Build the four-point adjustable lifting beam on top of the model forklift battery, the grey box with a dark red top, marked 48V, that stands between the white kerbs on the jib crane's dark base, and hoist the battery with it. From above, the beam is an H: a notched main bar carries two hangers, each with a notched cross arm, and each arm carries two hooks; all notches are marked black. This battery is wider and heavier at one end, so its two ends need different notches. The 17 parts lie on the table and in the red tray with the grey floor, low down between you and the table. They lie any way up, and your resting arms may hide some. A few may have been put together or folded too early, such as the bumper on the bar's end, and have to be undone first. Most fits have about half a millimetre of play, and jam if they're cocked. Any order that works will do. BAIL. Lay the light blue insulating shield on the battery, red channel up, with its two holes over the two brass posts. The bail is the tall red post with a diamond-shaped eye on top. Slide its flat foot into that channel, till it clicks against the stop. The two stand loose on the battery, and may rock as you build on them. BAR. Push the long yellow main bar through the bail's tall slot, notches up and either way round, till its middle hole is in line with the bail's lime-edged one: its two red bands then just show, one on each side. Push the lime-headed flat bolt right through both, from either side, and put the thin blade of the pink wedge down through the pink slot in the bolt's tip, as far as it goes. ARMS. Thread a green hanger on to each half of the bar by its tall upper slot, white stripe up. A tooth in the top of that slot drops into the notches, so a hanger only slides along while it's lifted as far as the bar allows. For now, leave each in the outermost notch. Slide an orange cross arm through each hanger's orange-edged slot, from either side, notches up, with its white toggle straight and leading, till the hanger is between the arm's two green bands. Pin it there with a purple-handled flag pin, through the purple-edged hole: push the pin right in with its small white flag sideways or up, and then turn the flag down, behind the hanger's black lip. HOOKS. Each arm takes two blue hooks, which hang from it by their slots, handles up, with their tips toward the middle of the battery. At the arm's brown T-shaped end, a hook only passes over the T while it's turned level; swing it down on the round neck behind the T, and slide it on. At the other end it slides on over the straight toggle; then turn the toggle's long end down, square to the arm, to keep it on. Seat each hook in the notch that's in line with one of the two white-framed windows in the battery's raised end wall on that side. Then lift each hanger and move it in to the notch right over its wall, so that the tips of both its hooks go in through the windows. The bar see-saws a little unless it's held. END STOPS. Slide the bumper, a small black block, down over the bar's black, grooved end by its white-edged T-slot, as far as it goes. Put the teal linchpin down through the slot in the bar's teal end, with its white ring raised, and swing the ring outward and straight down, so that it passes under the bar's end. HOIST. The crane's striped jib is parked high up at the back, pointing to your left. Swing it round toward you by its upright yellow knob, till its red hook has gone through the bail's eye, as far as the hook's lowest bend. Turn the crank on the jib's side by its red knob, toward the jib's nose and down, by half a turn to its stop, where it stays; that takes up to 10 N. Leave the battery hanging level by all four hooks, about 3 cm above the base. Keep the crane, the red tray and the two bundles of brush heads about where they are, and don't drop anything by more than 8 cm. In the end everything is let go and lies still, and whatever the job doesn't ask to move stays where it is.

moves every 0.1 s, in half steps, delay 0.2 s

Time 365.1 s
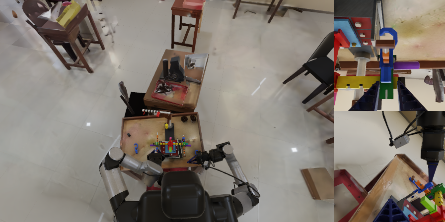C560 R532791307406525476466437569000e609757257 L476798331498573568400501495025e423715295

L443498521501492486509
L453502515498492485500
L456500516499492482500
L461500513499488475500e435502443
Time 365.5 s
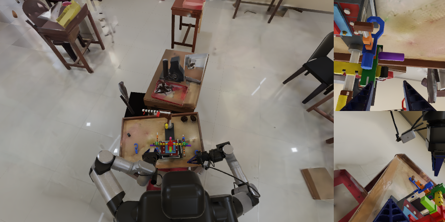C560 R532791307406525476466437569000e609757257 L468795333502573569401511492040e412710289

L467504507498484469500e439512438
L480504502499482466500
L491504501499482466500
L500506496497482467500
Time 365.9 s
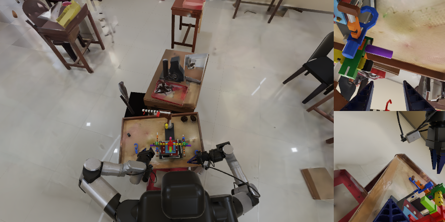C560 R532791307406525476466437569000e609757257 L461795335510572569406530482040e401710278

L501504497497482467500
L506504494499484466500e479522468
L508504493497482467500e482524469
L509506492495480468500
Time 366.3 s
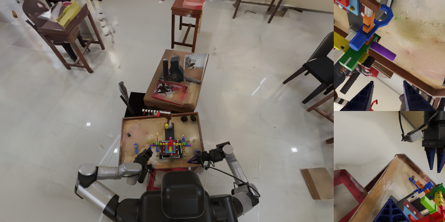C560 R532791307406525476466437569000e609757257 L461795335519569570420552471040e396712272

L513500495497482467500
L514502492497482467500
L512504493497482467500
L514504492497482467500
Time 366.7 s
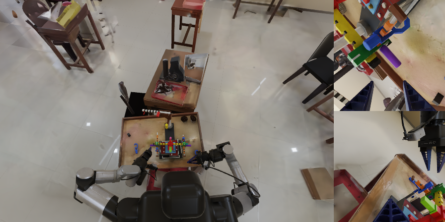C560 R532791307406525476466437569000e609757257 L464796333526565571440569459040e393717267

L512504493498480469500
L512502493497480467500
L510504494495480468500
L509504495496480470500
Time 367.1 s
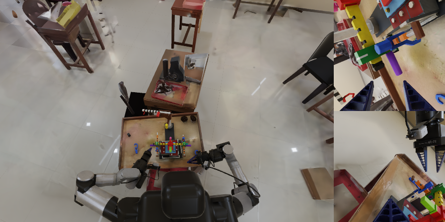C560 R532791307406525476466437569000e609757257 L467796332531559574465580451040e392722264

L509504495498480469500
L504506495498480469500
L501506497496480470500
L497506499496478470500
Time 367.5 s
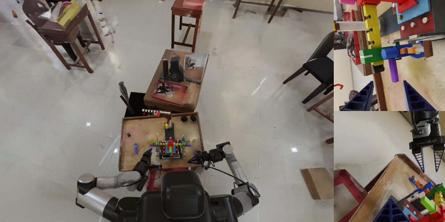C560 R532791307406525476466437569000e609757257 L469797330533553578492584446040e392727261

L497506499498478469500e500538468
L495510499498478469500e501538465
L490512499498478469500
L487512501498478469500
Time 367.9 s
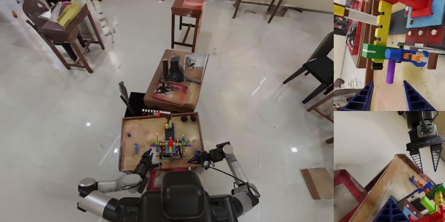C560 R532791307406525476466437569000e609757257 L469798330533547582520581445040e392733256

L482514501496478470500
L480514502497478471500
L479514503499476470500
L471518503499476470500
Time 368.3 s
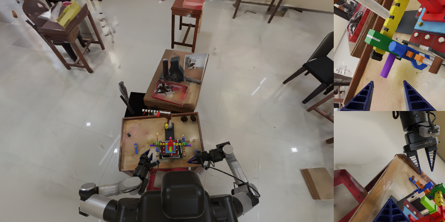C560 R532791307406525476466437569000e609757257 L466800330529541586547573449040e393739250

L466520501500476472500
L463524500500476472500e508526461
L459526501500476472500
L453528502500474472500
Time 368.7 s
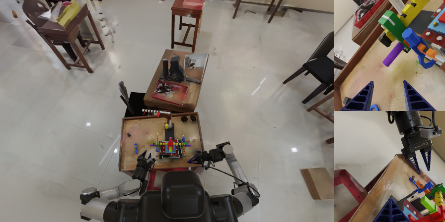C560 R532791307406525476466437569000e609757257 L460803330523535591569560460040e394744245

L450528501500474472500
L446530499500474472500
L442534499501474474500
L437538499502474476500
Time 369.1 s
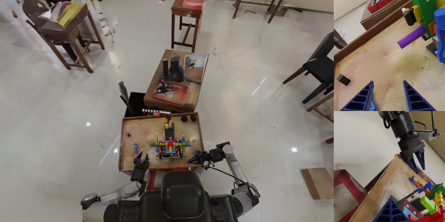C560 R532791307406525476466437569000e609757257 L451808331513531594587542474040e396748238

L434540497502472476500
L459524496499484487500
L460524495499484487500
L450530497502478480500e516520475
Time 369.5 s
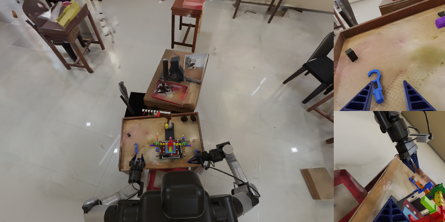C560 R532791307406525476466437569000e609757257 L440815330501529596596525491040e398752233

L459528493502482487500e515518478
L465528492500484488500
L467526496501482486500
L468526493500484488500
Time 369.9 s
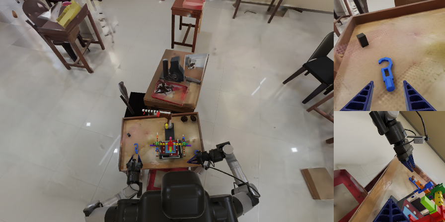C560 R532791307406525476466437569000e609757257 L432821329493529596599514503040e400755230

L488522495500484488500
L501522495500484488500
L507514496499488491500
L505508497500492496500
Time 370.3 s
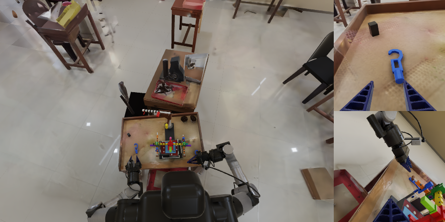C560 R532791307406525476466437569000e609757257 L429826328484529594599505515040e403758229

L510502501
L512502500499496498500
L510502501
L513498502501498497500
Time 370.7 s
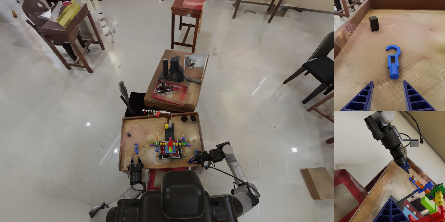C560 R532791307406525476466437569000e609757257 L430827327481530593598501520040e406761229

L511498503501498497500
L509498504
L506498503
L502496503e506504494
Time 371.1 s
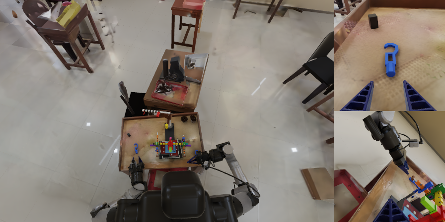C560 R532791307406525476466437569000e609757257 L432828327479531593598500522040e408762228

L502498503
hold
hold
L497508515
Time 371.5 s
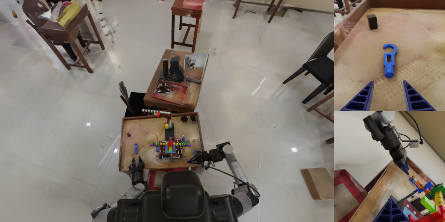C560 R532791307406525476466437569000e609757257 L433828327479531593598500522040e409763228

L494516529
L492518535
L492518530500498500500
L492514523
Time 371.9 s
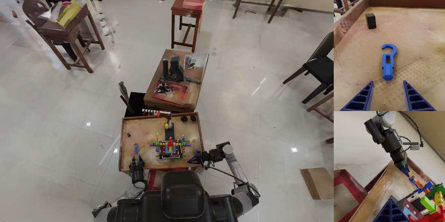C560 R532791307406525476466437569000e609757257 L432830331480531593598500522040e410764230

L496508514
L497508511
L498508513
L495506512
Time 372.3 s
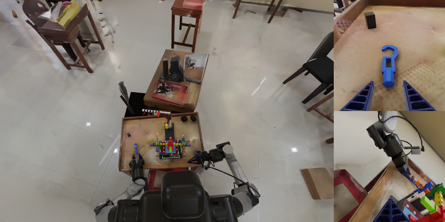C560 R532791307406525476466437569000e609757257 L431832334479531593597500522040e411766233

L497506511
L498506508
L499504510
L499504510
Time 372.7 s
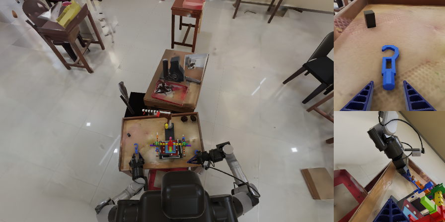C560 R532791307406525476466437569000e609757257 L431834336479531593597500522040e412766235

L498504508
L499504505500500500460
L499502503500500500460
L501500502500500500474
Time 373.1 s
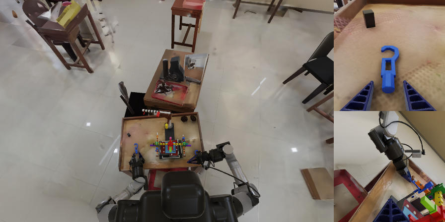C560 R532791307406525476466437569000e609757257 L430835338479531593597500522034e413767236

L501500502500500500487
L501500502500500500487
L500500500500500500487
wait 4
L500486500
L500472500
L500450500
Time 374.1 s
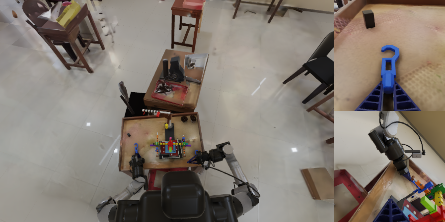C560 R532791307406525476466437569000e609757257 L430834338479531593597500522014e413766236

L500440500
L501460502
L503484501
hold
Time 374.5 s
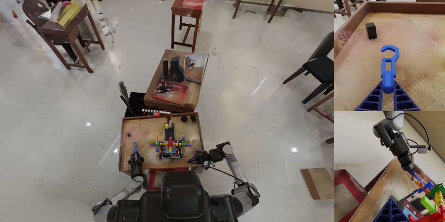C560 R532791307406525476466437569000e609757257 L430826338479531593597500522015e409763234

hold
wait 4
R505488516514504496500 L492480509496498486490
R508474530528506493500 L485460518493496472490
R510468538537506492500 L487450526496494465490
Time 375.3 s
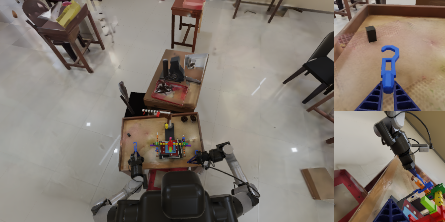C560 R533790307406526477466436568000e610757257 L430824338479533592597498523015e407762234

R509468536537506492500 L495460524495492464490
R509468536534508492500 L498468520493490465490
R509468536534508492500 L498468520492488466490
R509468536535508493500 L501472518490486467490
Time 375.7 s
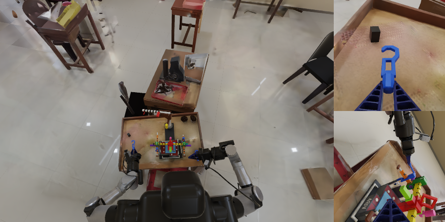C560 R534784315407535489465423552000e613754254 L427818341483543589593476530015e400755235

R512466537535506493500 L502470520493486467490e489484513
R512466537536506491500 L503474517491482468490e495490515
R510466538536508491500 L502476515490480471490
R509468536534508492500 L505476516489480474490
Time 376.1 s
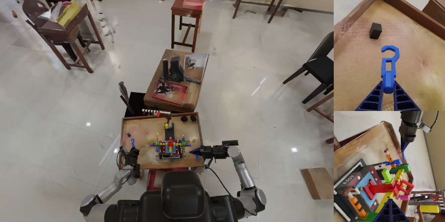C560 R537778323409541504462414533000e615753252 L427814343485554583580458542015e397750239

R509468536534508492500 L505476516488478472490
R508480521520504495500 L507476517489476474490
R502494503 L507476517490476475490
L512480516489474476490
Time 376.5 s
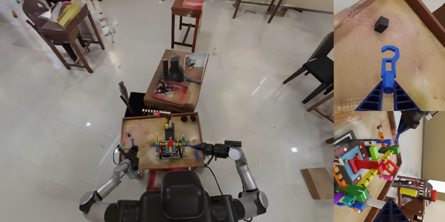C560 R538772330412544519458410514000e616752249 L428811345484565574562448559015e397749244

L512480516489472476490
L512480516489472476490
L509482516488470479490
L512482516491470480490e533520541
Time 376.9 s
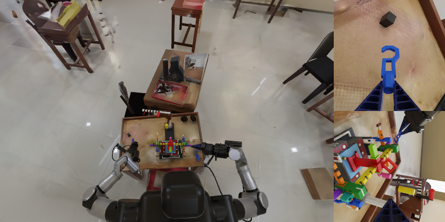C560 R539771330412544520458410513000e616752249 L430808347483575564540446574015e399750251

L514482517491470480490e536522539
L513484515489468481490
L515482519490466483490
L519484517492466482490
